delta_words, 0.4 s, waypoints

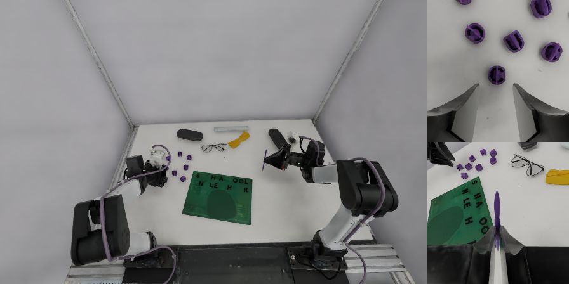R 223 692 477, -92 9 39, 39 33 86, 6. L -265 771 438, 26 68 68, 94 -1 -35, 45. Camera 825, -2 76 65, 100 3 0

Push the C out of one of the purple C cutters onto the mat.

R close 6 L right 6 down 22 away 2 tipaway 3 cw 2 tipright 1 open 1
